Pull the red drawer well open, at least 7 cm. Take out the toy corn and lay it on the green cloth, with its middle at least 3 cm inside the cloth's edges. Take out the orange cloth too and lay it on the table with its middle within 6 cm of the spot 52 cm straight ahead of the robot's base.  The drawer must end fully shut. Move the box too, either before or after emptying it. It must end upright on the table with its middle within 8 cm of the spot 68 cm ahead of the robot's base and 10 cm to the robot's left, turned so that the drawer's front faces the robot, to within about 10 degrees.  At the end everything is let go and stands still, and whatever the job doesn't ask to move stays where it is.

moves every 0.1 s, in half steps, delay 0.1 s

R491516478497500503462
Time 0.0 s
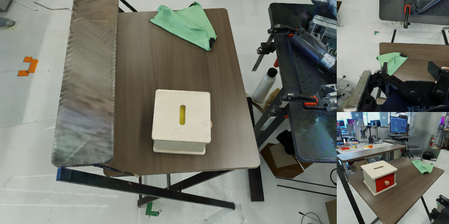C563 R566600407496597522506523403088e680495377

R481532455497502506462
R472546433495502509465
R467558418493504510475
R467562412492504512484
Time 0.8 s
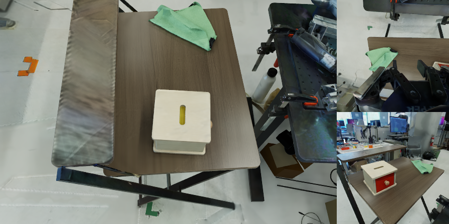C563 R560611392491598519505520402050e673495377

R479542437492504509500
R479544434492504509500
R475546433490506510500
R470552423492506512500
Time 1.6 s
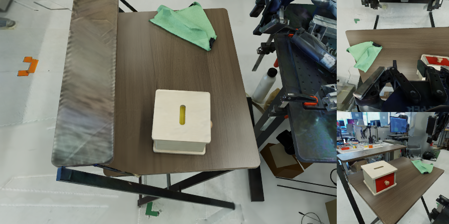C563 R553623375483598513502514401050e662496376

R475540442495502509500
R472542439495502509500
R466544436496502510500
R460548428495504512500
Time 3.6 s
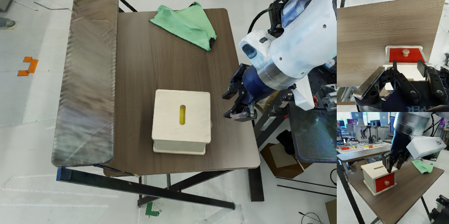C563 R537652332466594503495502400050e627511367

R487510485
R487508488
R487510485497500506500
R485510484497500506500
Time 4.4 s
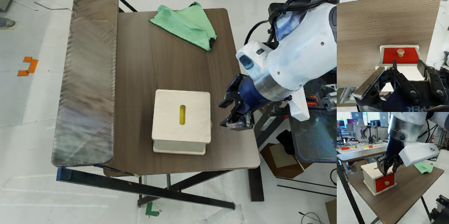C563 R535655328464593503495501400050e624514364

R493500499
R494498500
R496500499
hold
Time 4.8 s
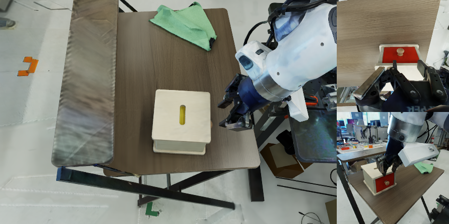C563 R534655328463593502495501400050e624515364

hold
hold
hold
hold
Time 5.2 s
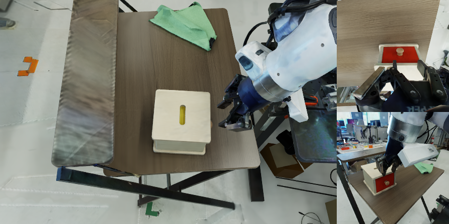C563 R534655328463593502495500400050e624515363

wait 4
R499528507500500506500
R498554511500500511500
R495578512500500511500
R490584507500500508500
R484570499
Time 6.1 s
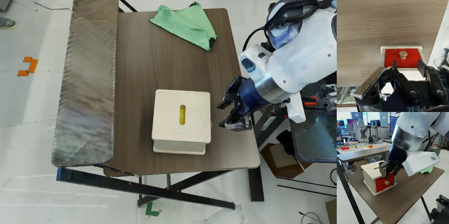C563 R534661330458591502495500400050e622518357

R476558494
R473546491
R474538493
R479532497
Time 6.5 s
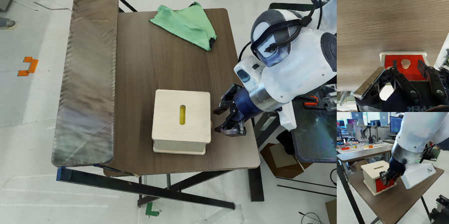C563 R533670330457590503495501400050e618526350

R484522496
R483516498
R481514496
R480512498
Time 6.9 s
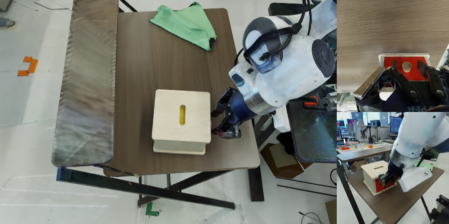C563 R531674330457590503495501400050e615530348

R480512498
R483512498
R486508498
R490506499
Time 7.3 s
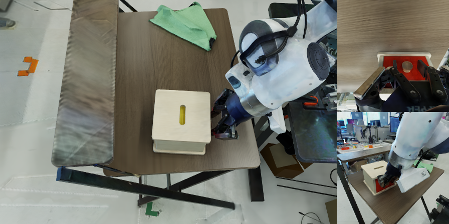C563 R529675330456590503496502400050e614532347

R493504499
R494502500
R494502500
R494500500
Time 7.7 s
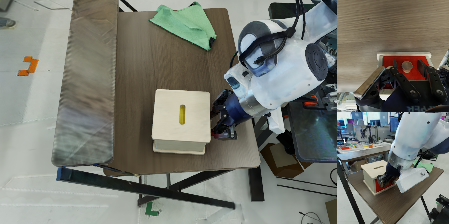C563 R528676330456590503496502400050e614532347

R496502499
hold
hold
R501502496
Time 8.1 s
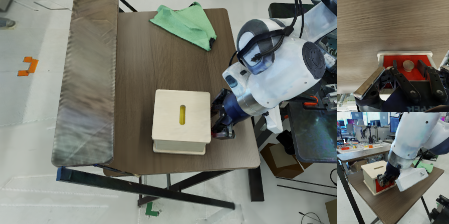C563 R528676330456590502495500400050e613532348

R501500496
hold
hold
hold
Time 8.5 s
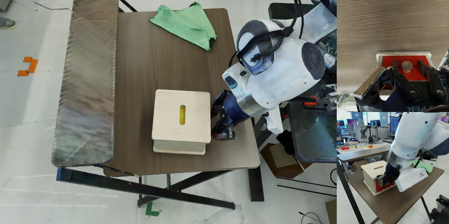C563 R528676330457590502496500400050e613533348

hold
R500498503501500501460
R500498503501500501460
R500498503501500501460
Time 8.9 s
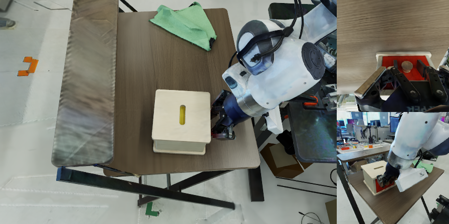C563 R528676330457590502496500400047e613533348

R500498503501500501462
R500498503501500501471
R501498501501500501476
R500498500501500501476
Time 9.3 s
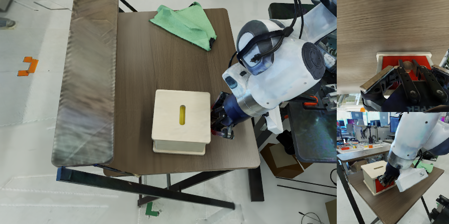C563 R528676330457590502496500400025e613533348

R500498500501500501476
hold
hold
hold
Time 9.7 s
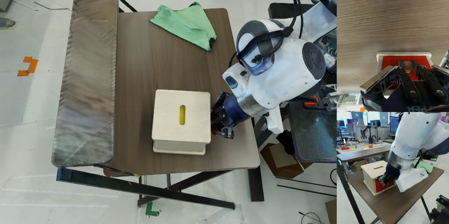C563 R528676330457590502496500400025e613533348

hold
hold
hold
hold
hold
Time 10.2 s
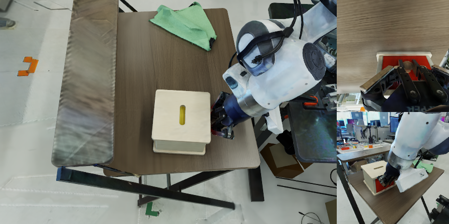C563 R528676330456590502496500400025e613533348

hold
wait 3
R498498526
R495498547
R493498570
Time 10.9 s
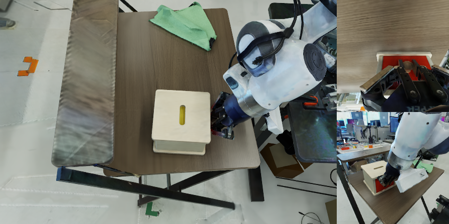C563 R528676330456590503496501400025e613533348

R488498587
R487498594496504499490
R487500591494504497490
R488498566494504497490
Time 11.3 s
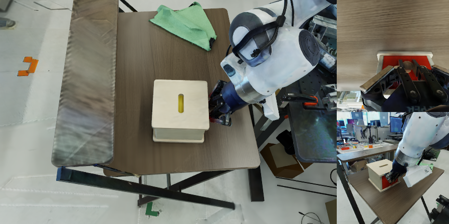C563 R527676341455589504498503400025e611532354

R491498554494502497490
R495498541494498497490
R496498534493496499490
R494498533493498499490
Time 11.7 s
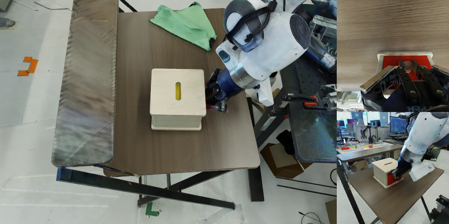C563 R525676349456590504498503400025e609532361

R494498533
R493498531
R495498526
R495498523496500499490
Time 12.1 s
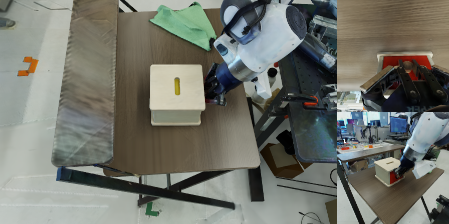C563 R525676354456590502499502400025e607532367

R495498523
R494498524
R495498520
R496498513
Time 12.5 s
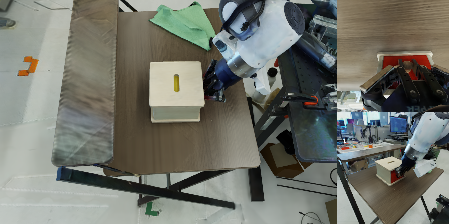C563 R524676357456590502500502400025e607532369

R496498507
R497498503
R497498503
R497498503
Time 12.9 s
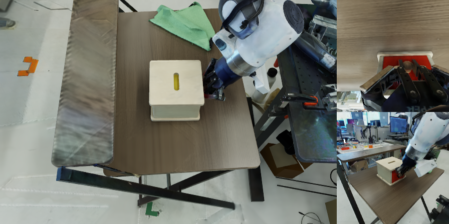C563 R524676358456590502499502400024e607532370

R497498503
hold
hold
hold
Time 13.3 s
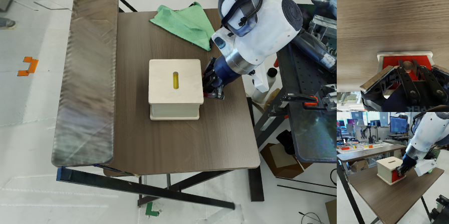C563 R524676359456590501499501400024e607532372

R500500494
R501500493
R501500493
R501500493
R501500493
R501500496
R501502496
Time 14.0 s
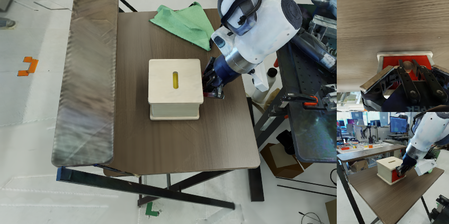C563 R524676358456590501499500400024e607532372

hold
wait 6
R531502499
R561500499
R559500501
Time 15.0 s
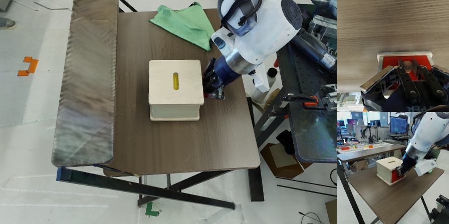C563 R524676357457590500500500400025e607532373

R584498507501500499490
R599498507
R595498509
R598498509503502497490
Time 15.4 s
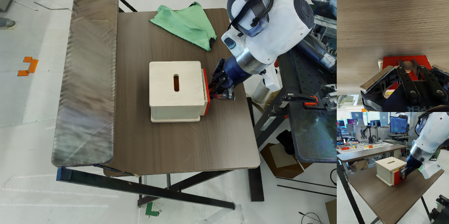C563 R532676357457590498502499400025e609529377

R594498508
R585498508
R578498507501502499490
R561498508
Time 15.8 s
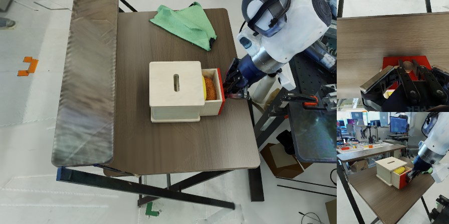C563 R542676357459591498502499400025e612525381

R553498508
R546498507503502500490
R543498507
R541498508
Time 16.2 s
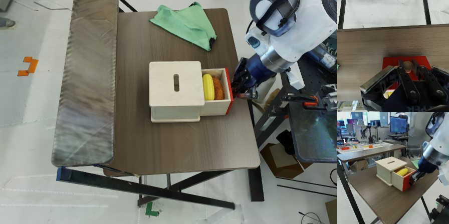C563 R547676357461592498502499400025e613523382

R540498507
R540498507
R537498507501504501490
R531496507
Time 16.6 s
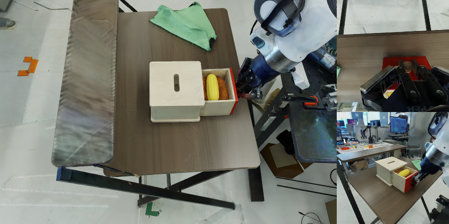C563 R551676357462592498503499400025e614522382

R526496507
R520496508
R517496508
R517498508
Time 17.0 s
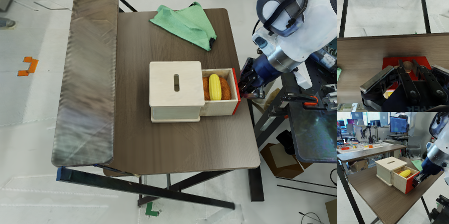C563 R552676357462593498503499400025e615522382

R517496508
R514496508
R509496508
R503496508
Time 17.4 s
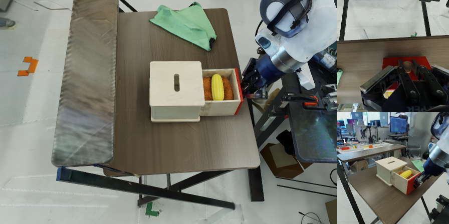C563 R554676357462592498502499400025e615521383

R498496509
R496496510
R495496509
R495496509
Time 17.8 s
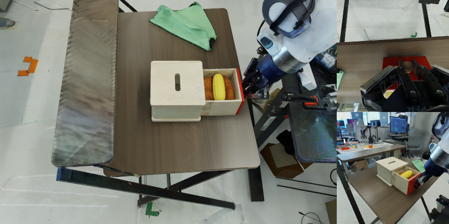C563 R555676357461592499501499400025e616520383

R495498506
R493498505
R494498503
R494498503
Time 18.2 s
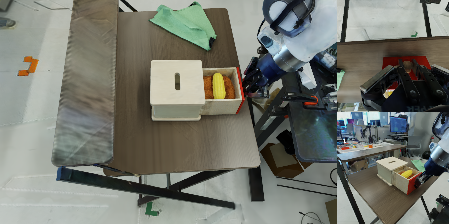C563 R555676358461592499501499400025e616520383

R494498503
R496498502
R494498500
R496498499
R496498499
R496498499
R496498499
hold
R496498499500498500524
R497498497500498500524
R510490498501498496524
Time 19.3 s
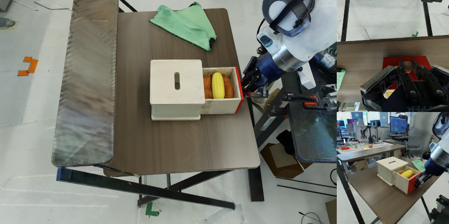C563 R554676359461592499501500400028e616520383

R528484496501496487516
R539460493501496482507
R542436490501496479500
R540436486498506482500
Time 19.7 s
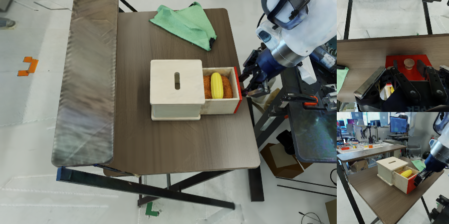C563 R555672360465594500501500400048e619518380

R525434485495516490500
R516448482495518493500
R509438487493534490500e539536290
R500452494490556485500e517572279
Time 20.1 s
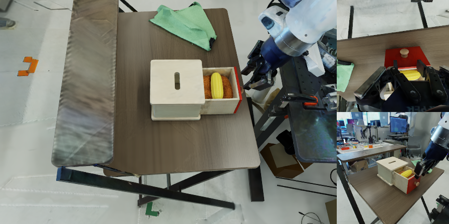C563 R555661359468595500493497400048e626513367

R484460499487578482500e498606272
R466474504485596481500e481608308
R462486506492580482500e478602341
R466498507499560486500e480590375
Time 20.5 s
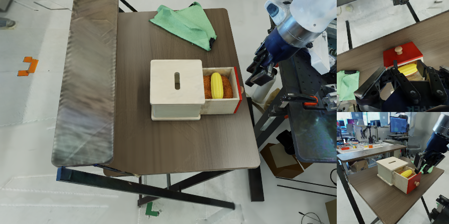C563 R555655357471596496469487406048e628515352

R479508508505540488500e481574406
R492518509510520490500
R503524511510508490500
R508524512508502491500
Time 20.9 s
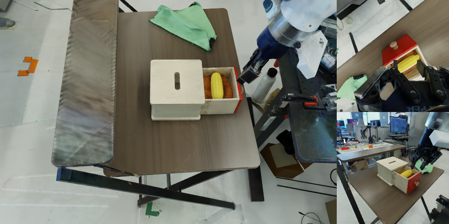C563 R551652356473596500449485415048e627521341

R508520512507500493500
R509518511507498493500
R507516507505498494500
R503512503504498496500
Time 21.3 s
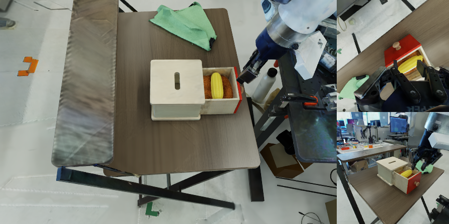C563 R551653358474597501448487416048e627523339

R503508497
R504502493
R505498491
R508496491496504499500
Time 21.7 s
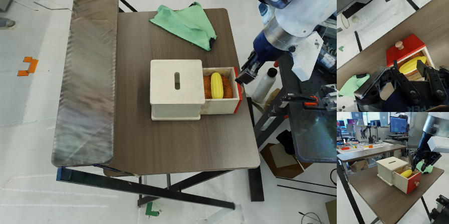C563 R551655359476597504450491414048e625526337

R507496493496506499500
R507496495496506499500
R506496497496506499500
R506496497497506500500
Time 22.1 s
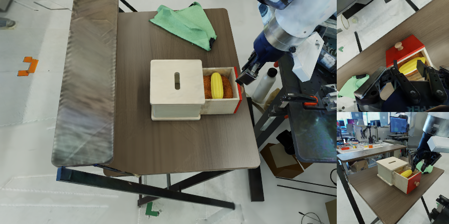C563 R551655359476597504450491414048e626526337

R506496497
R504496498
R504498498
hold
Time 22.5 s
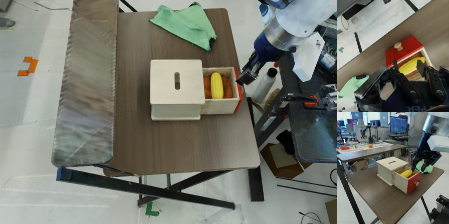C563 R551655358476597504449491414048e626526337

hold
hold
hold
R496498499
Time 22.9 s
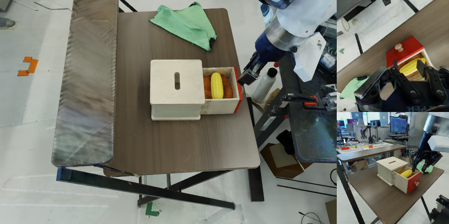C563 R552655358477597503448491415048e626526337

R494498500
R494498500
R494500503
R494502503
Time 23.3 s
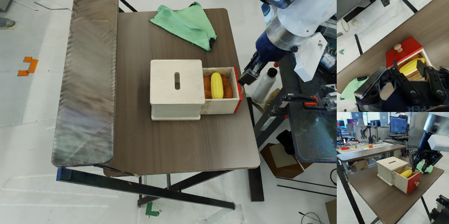C563 R552655358477597503448490415048e626525337

R494502503
R494502503
R493502502e497500503
R487502499500498503500e496500504
R477502492499500507500e496498507
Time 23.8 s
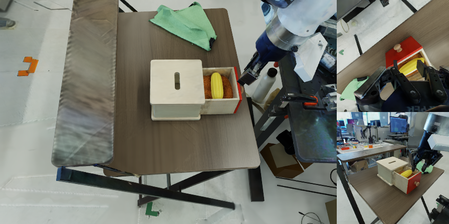C563 R552655357477597503447489416048e626525337

R465502484498500511500e496496510
R452502478496500516500e496494513
R444502472494500519500e495492517
R436500469495498520500e495490520
